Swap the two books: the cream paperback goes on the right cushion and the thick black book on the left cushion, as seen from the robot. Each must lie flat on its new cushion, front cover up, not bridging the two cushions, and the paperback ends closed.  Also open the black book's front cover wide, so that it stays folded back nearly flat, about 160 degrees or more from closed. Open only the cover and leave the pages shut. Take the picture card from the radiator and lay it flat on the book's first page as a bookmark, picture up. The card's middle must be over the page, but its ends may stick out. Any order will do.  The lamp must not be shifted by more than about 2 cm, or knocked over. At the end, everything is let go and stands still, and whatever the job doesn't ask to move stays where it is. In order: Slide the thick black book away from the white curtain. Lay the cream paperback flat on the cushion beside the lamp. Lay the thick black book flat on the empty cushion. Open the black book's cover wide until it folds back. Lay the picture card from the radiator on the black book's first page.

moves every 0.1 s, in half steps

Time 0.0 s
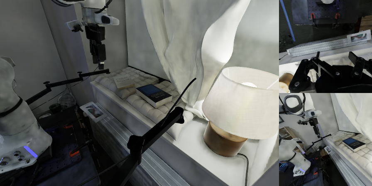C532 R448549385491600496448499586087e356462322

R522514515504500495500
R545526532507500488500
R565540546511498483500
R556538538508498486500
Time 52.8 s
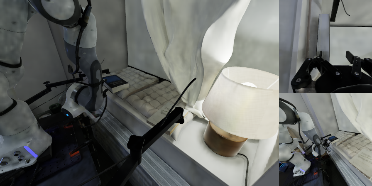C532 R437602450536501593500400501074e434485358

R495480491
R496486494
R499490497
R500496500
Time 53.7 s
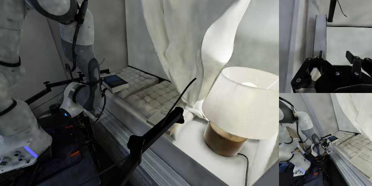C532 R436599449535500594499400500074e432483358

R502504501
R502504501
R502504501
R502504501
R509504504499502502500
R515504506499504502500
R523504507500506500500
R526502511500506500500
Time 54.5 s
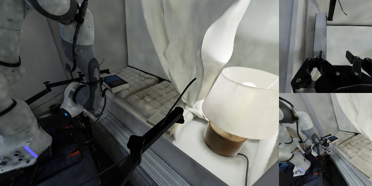C532 R437599449537500593500400500074e432483357

R527502513500508500500e517512485
R527504513500508500500e519514480
R519506512
R512512507
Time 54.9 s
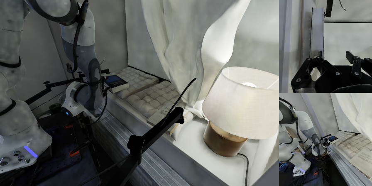C532 R441598449540498592501400497074e433483356

R505512509494500500500
R501512509494500498500e517512479
R501496509494500498500e504496474
R501482507494500498500
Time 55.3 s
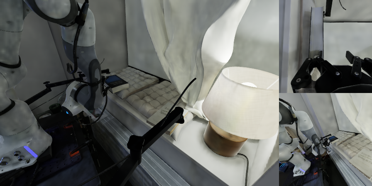C532 R441597450541498591501400497074e434483354

R500472504494500498500
R499464502493498497500
R503454503493498495500
R507448505493496495500e434440477
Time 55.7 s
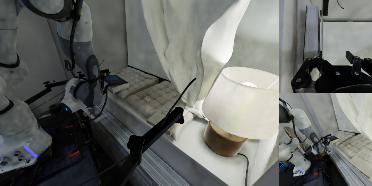C532 R442592451541498591501400497074e431480351

R517442511493496497500e425436478
R525440513494498500500
R536436517494498500500
R540430523494498498500
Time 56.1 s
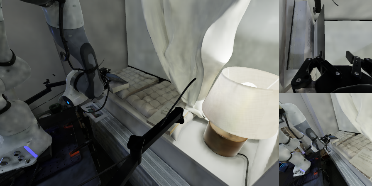C532 R446583454542498591501400497073e422473348

R545424532494496498500
R551420539494496498500
R560426544494496498500
R565430546494498498500
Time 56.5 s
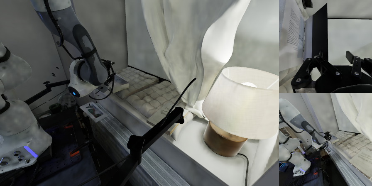C532 R453573459540498591500400498073e410466349

R572444551494498500500
R577454556
R556470543
R559484546e548520488
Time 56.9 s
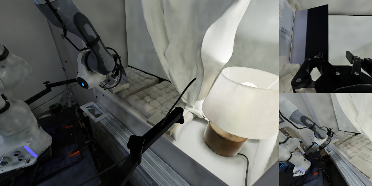C532 R463566465541499591500400499073e407465350

R563494552e573532485
R551502543
R559510546
R557520545
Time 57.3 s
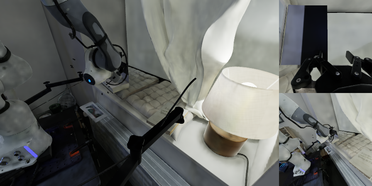C532 R470564470541499591501400498073e413467348

R557524545
R543524537
R535526536
R529528536495498496500
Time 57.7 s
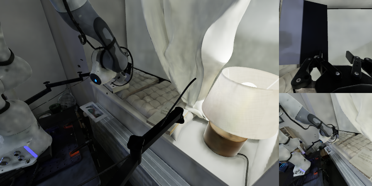C532 R476565473542499591502400498073e421472347

R525526534495496496500
R524526531495496496500
R521524528493496497500
R522524526493496497500
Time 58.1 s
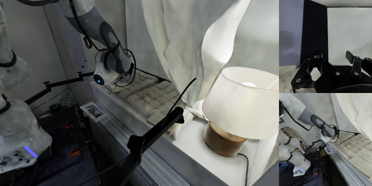C532 R480567475542498591502400497073e426475347

R519522527493496495500e535530504
R517522527493496495500e535530504
R514520523495496496500
R509518519494496498500
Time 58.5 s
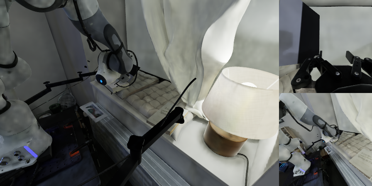C532 R482568477541498591502400497073e428477347

R506516516494496498500
R503514514493496495500
R502512512493496495500
R502512512493496495500
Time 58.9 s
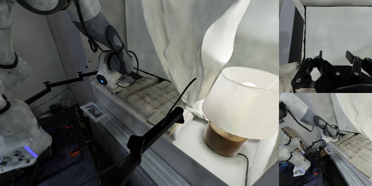C532 R482569477541499591501400498073e430478347

R502510512495498496500
R502508510
R500506504
hold
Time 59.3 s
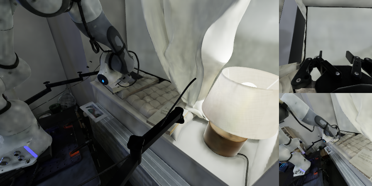C532 R482570479540500592500400500073e431479348

hold
hold
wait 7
R465506479496484500500
R431514458493468501500
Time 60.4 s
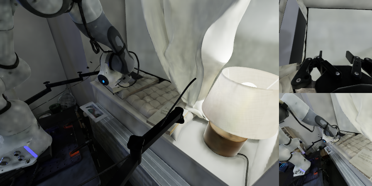C532 R480571479536500593499400501073e430479347

R403522436488456502500
R391522418486452503500
R384520413486450503500
R377518415485448505500
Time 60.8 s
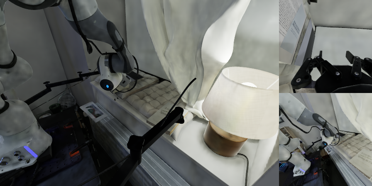C532 R466576469512507599497400507073e427475344

R372518417486448503500e429450494
R369518420486448503500e433456500
R372526423486450503500
R380534424486452503500
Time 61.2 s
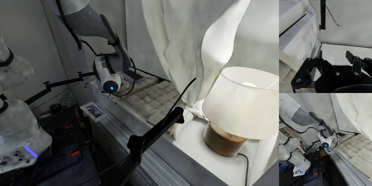C532 R449581459485515598493401514073e422472342

R391546429488456502500
R399556434490458502500
R408570445492462503500
R413580455492466503500
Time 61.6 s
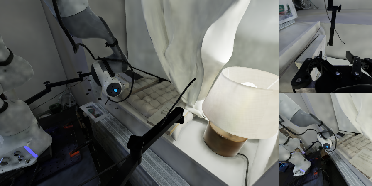C532 R435591449464524590487403520073e423472342

R421596467493470501500e569554511
R426612474494472500500
R438630483495476496500
R447640491496480494500
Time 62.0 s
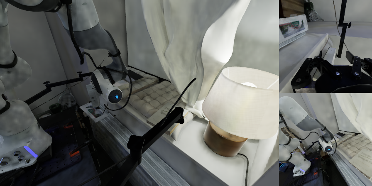C532 R425607443453530583482405524073e432480344

R455654499496482494500
R458666502497484492500
R461674505497484492500
R460678507497486492500
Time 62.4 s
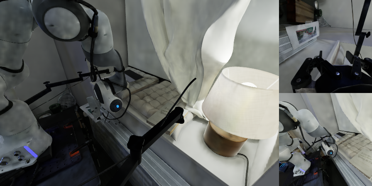C532 R419629441448537577474407527073e444495349

R460680507497486492500
R458680507497486492500e556656564
R470630509500490496500e536616549
R479580513501494498500
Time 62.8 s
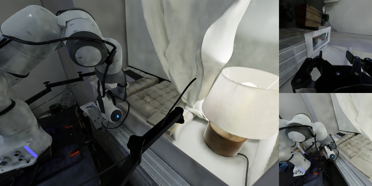C532 R414652440444541572469409528073e451512356

R490536513
R495510511
R498500506
R492498503
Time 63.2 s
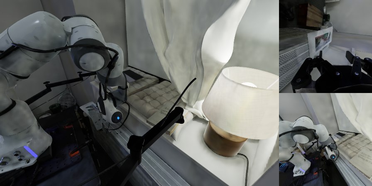C532 R415655442444542572468409528073e452516358

R490498502
R490498502
R490498502
R493498501
R495498502
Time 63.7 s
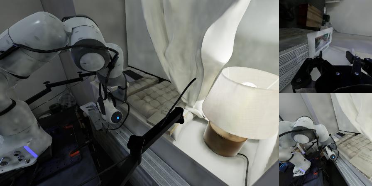C532 R414656442444542572468409528073e452517358

hold
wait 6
R486506496498506514500
R472514495494512530500
R459522494491518544500
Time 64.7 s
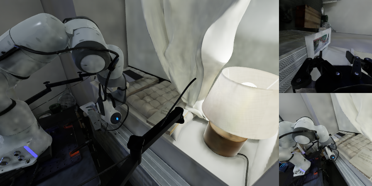C532 R411656442443538572475408529073e453519358

R454530490490522550500
R456534491489524554500
R459536494489524554500
R462538497487524553500
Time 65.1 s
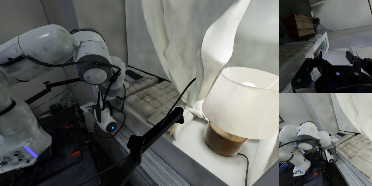C532 R402659440441528576501406535073e455528356

R464536498487524553500
R468540500487524551500
R470542500488524549500
R483552504491520537500
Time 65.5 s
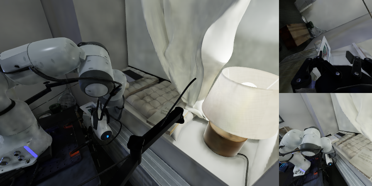C532 R395663439443519580525412539073e456539355

R495560507494518526500
R505568509496516516500
R511572509496514509500
R513574510497514507500e488568519
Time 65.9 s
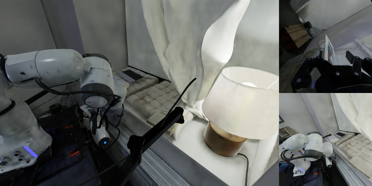C532 R394671440446516583533414539073e456549354

R513576510498512506500e484566524
R514560514498510506500
R511544520497506503500
R512526524
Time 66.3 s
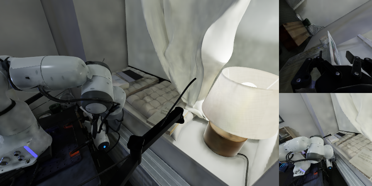C532 R396678442450516585536415537073e455555355

R513516527e487500547
R514510530e487494551
R514510530
R509510519497498503460
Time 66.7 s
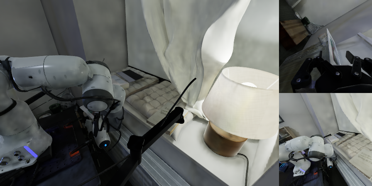C532 R397679446450515585536414536072e454556359

R510508508497498503460
R508508501497500503460
R506508496494502504460
R505508493494502504466
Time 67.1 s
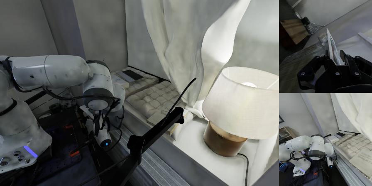C532 R398679447450515585536414536035e453556360

R504506495496502505476
R503504497497500503486
hold
hold
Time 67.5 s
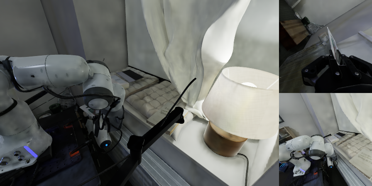C532 R398680446450516585537415537015e453556361

hold
hold
hold
hold
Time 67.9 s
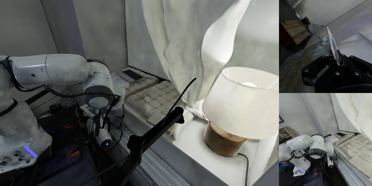C532 R398680447450516585537415538015e453555362

hold
R497498497
R498488499503500499500
R500478500503502497500
R502468501504502495500
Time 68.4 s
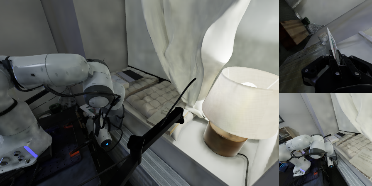C532 R398679447450516585537415538015e453554362

R503462503508502492500e506466502
R507456505509504489495e506464500
R506456507512504488495
R503460503510502487494
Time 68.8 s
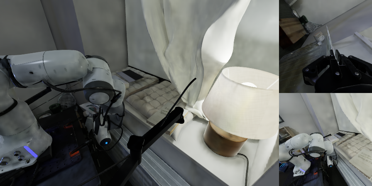C532 R400674448452514587535413534010e453551363

R503460503510502487500
R501470503508502490490
R501478503508502492491
R501486503505502493493
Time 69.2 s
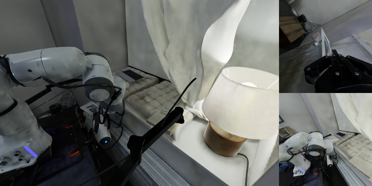C532 R400671448452513587533411531000e454548363

R499490502504502495500
R499492502
R499492502
R501492503
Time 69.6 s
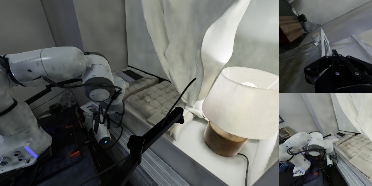C532 R400670448453513587531410530000e454548362

R502494501
hold
hold
hold
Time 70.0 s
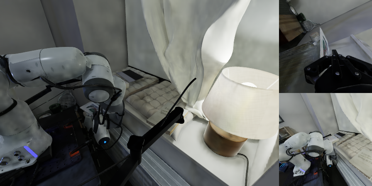C532 R400669448454512588531410529000e454548361

R499504502
R497504501
R497506501
R498506499
R498504499
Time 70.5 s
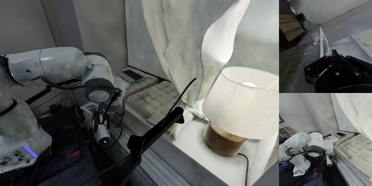C532 R400670448454513588531410529000e454548361

hold
hold
hold
R482504508502496494514
R464504513502492490509
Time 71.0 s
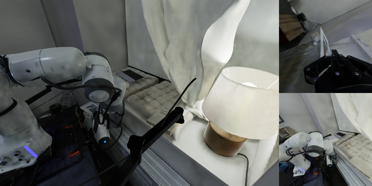C532 R400670448453513587530409529007e454548361

R447506519504490486516
R437508521504488484506
R437512521507490483516
R441514521506490485509
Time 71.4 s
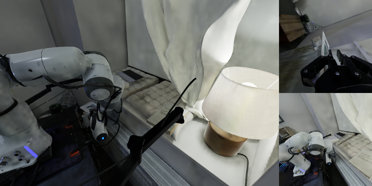C532 R391670451449515585521407529024e453548365

R454526516505494487507e481520542
R467534512504496491500e479526539
R481544509502498494500
R491548507
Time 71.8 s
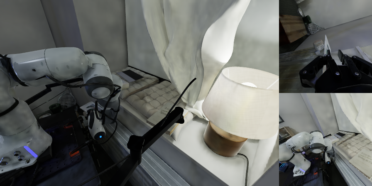C532 R386672453447516583516406529027e451549369

R500546506
R502538505
R502534505e482526527
R500532504e481522531
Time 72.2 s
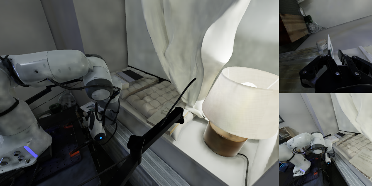C532 R385676453447517583516406529027e450552371

R500532504
R498532506
R500528506
R502522505
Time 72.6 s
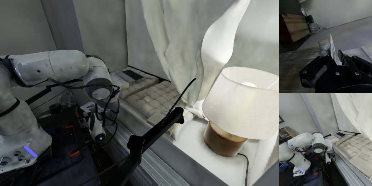C532 R385679453447518583515406530027e448554374

R503516503e485516520
R503512503e488512519
R501510503
R499510502
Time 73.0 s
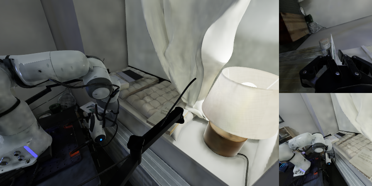C532 R385680454447516584516405528027e447555375

R499506502
R501504503
hold
hold
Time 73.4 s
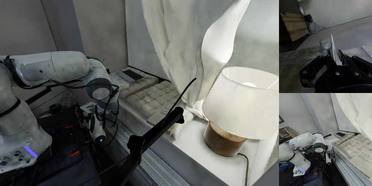C532 R385681454448515584516405527027e447556376

hold
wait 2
R504498506500504500500
R507498514498506499500
R509498519498508499500
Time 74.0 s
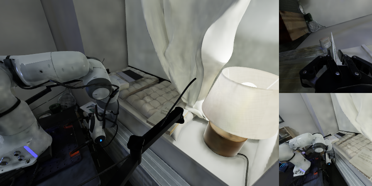C532 R386681455449516585517405528027e446556376

R508498523497510501500
R508498527497510501500e491496516
R507500529497510501500e490496520
R502500522
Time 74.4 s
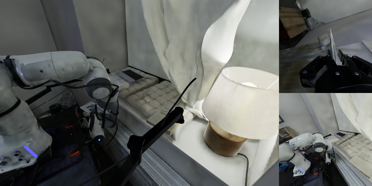C532 R388681458454516587519406528027e446556377

R499500513
R500500506
R501500503
R504500502501498498472e491492516
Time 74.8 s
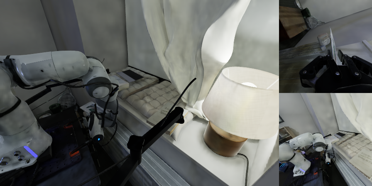C532 R387681459455516588519406528026e445556379

R502500501501498498472e491492516
R502500501501498498475
R501498503498498499486
R501496503498498499495
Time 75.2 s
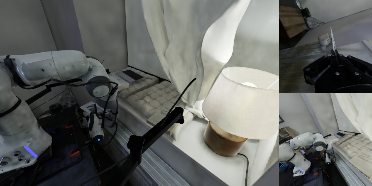C532 R387682459455516588519406527004e444556380

R504496502498498499495
R504496502498498499495
R504496502
R504496502
R504496502
R504496502
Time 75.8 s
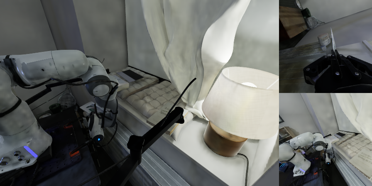C532 R387682459454517587519406528004e444555380

R504486502
R505474504503500497495
R507464505504500495495
R508456508507500494495
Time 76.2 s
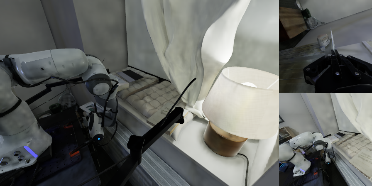C532 R387680459454517587519406528004e444553381

R511450511510500491496
R512446514513502490496e506462500
R514456514512502492496e504470500
R514464514512502492496
